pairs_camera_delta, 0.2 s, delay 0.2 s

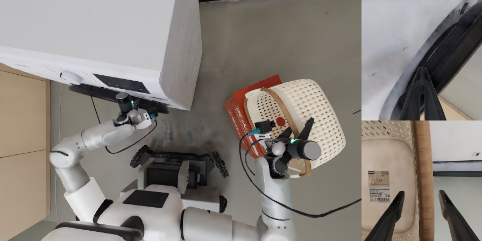R 326 1 421, 63 -77 11, 6 -9 -99, 41. L -167 -76 621, 8 -65 76, 16 76 63, 0. Camera 1236, -16 0 -99

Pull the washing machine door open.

R: rotation rx=+0.1 ry=+0.0 rz=+0.0 | L: position x=-4 y=+16 z=+2 rotation rx=-5.6 ry=+4.2 rz=-0.1
